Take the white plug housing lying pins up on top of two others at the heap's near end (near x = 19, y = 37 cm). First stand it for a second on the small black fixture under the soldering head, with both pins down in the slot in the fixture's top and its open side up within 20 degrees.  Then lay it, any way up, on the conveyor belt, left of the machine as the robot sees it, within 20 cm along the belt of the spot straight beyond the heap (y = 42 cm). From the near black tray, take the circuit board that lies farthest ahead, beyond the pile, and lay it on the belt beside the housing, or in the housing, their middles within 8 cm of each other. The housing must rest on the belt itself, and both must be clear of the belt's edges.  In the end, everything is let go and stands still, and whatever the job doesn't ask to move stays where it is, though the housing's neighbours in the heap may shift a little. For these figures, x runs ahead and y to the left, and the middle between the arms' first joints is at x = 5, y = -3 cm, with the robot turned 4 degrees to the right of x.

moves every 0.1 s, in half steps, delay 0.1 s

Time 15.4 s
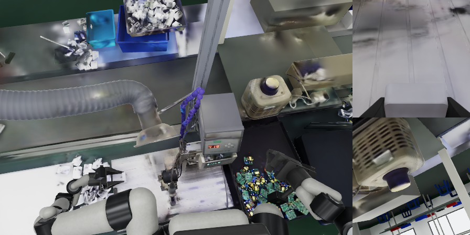C563 R582674307496564577411463526089e599685200 L442752307594530515515500401037e416672256

L500500500
L500500500500500500490
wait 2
L500500498500500500540
L500500498500500500540
L500502498500500500538
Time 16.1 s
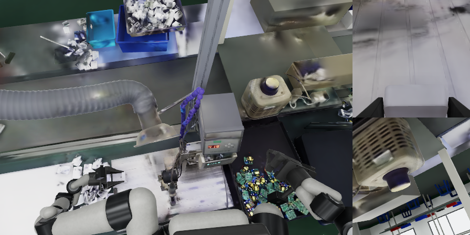C563 R582674307496564577411463526089e599685200 L442752307594530514515500401050e416673256

L500502498500500500517
hold
hold
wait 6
L492482501499500506500
L482466499498500512500
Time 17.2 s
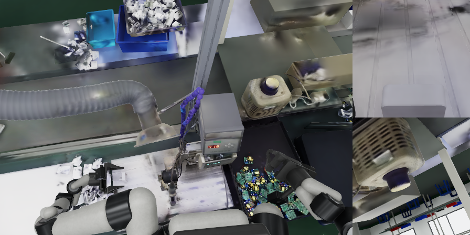C563 R582674307496564577411463526089e599685200 L442752307594530514515500401077e416672255

L478460498498500522500
L480464501497500528500
L492474501496502534500
L495482503495500538500
L497482506497500538500
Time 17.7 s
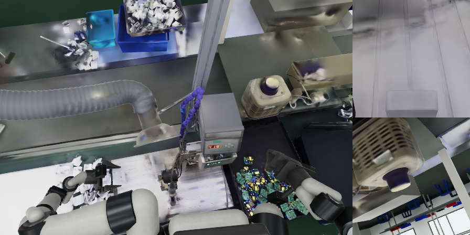C563 R582674307496564577411463526089e599685200 L440746306586550512515499401077e416656252

L497484504497500538500
L501488504497500540500
L504494503495500540500
L503496505497500540500
L504496503497500538500
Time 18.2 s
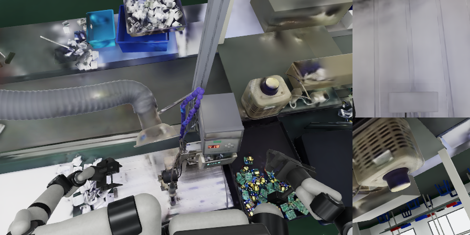C563 R582674307496564577411463526089e599685200 L441745307564576509515499401077e418641246

L506496503497500538500
L506498503495500538500
L506498503495500538500
L506498503497502538500
L506498503497502538493
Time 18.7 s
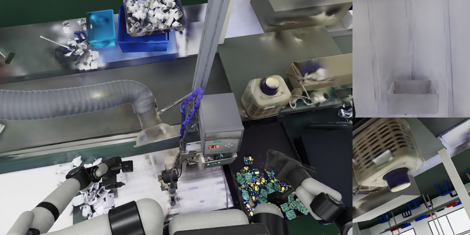C563 R582674307496564577411463526089e599685200 L443745307535594505515499401077e420636242

L510500504495502538493
L509502506495502538500
L510506502494502535500
L504510501494502535500
L506510501494504535500
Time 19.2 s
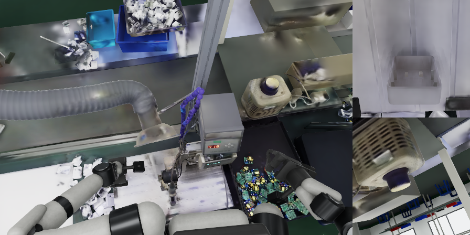C563 R582674307496564577411463526089e599685200 L442746307500600500516500401070e420637245

L510506502497504520500
L512500502e507498517
Le507490507
L498494510
L504494513
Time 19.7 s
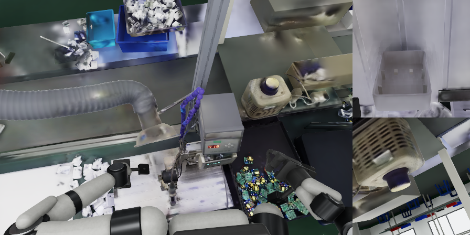C563 R582674307496564577411463526089e599685200 L443748306488599497514499401070e420640250

L504498503
L500500500
hold
hold
hold
hold
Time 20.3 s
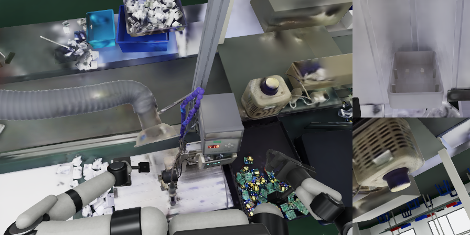C563 R582674307496564577411463526089e599685200 L443747307488599499514500401070e420640251

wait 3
L500510500
L502518500500498502500
L500520500
L500518498
L496516499
L496516499
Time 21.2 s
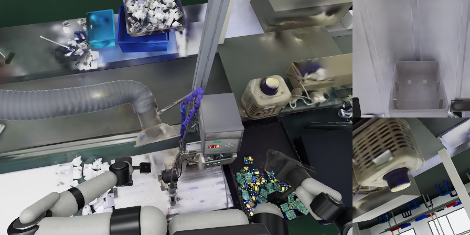C563 R582674307496564577411463526089e599685200 L444750308488599499514501401070e420642253

L496518497500496500500
L496510497
L496504499500498502460
L496500501500500502460
L496500501500500502460
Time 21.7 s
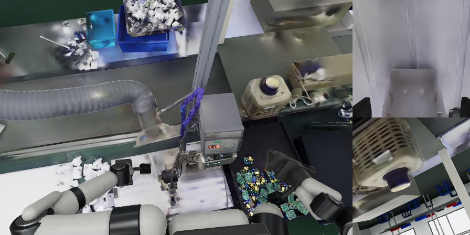C563 R582674307496564577411463526089e599685200 L444753307488599499515500401046e419643254

L496500499500500502464
L496500499500500500464
L496500501500500500464
hold
hold
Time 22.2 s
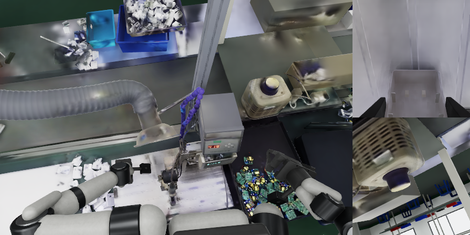C563 R582674307496564577411463526089e599685200 L443753307488599499515501401037e419643254

hold
hold
L505482497501500492490
L507464493503500484490
L509464483504496474490
L511470484505496470490
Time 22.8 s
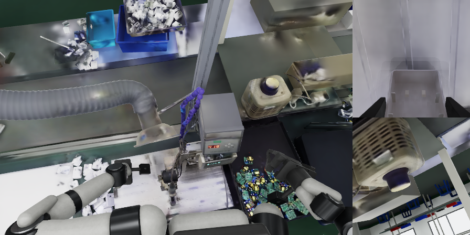C563 R582674307496564577411463526089e599685200 L445750306496600499514500401037e420640250

L515484474506496466490
L519490473506496465490
L517492472506494465490
L518496469506494465490
L520498469506496465490
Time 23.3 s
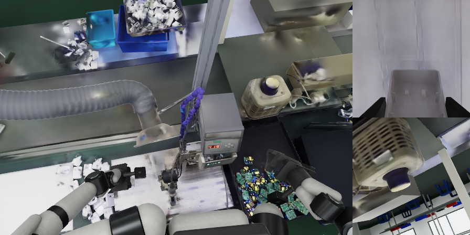C563 R582674307496564577411463526089e599685200 L451746301527596504514501401037e421634239

L520498467506496465490
L520498467505494462490
L522498467505494462490
L522498469505494462490
L524498468505494462490
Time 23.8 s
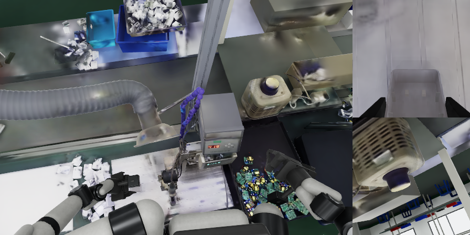C563 R582674307496564577411463526089e599685200 L457744293557582510515501401037e421634237

L527498470505494462490
L533498471505496462490
L553498475506498463490
L559500476504496466490
L543500485502496478490
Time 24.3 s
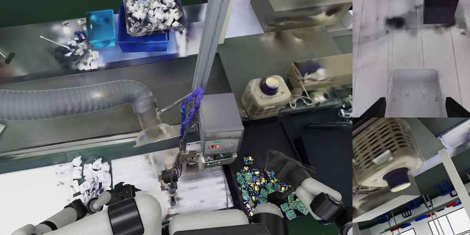C563 R582674307496564577411463526089e599685200 L466743286580559514517500401037e419639241

L534500494503496484490
L533500498502496486490
L537500496502498488490
L532500493499500492490
L525498498501498492490
